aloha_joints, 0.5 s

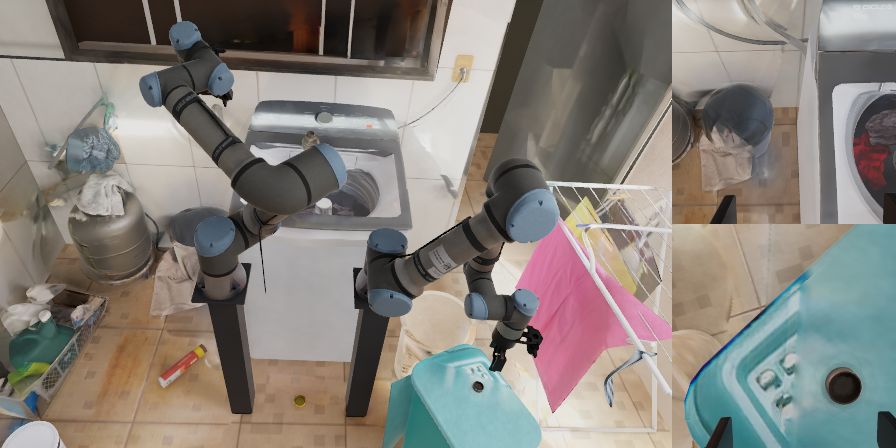R joints -181 -130 -137 -4 90 15, -141 -637 684, 0 1 -100, -96 28 1, 87. L joints -44 -53 -110 -87 69 43, 370 306 1273, 49 -1 -87, -1 -100 1, 88. Camera -937 -41 1996, 73 -4 -68, 0 -100 6
[-0.765, -0.917, -1.926, -1.512, 1.209, 0.742, 1.00, -3.161, -2.266, -2.395, -0.068, 1.567, 0.254, 1.00]

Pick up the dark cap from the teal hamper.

[-0.765, -0.917, -1.926, -1.512, 1.209, 0.742, 1.00, -3.267, -2.345, -2.389, 0.022, 1.570, 0.250, 1.00]
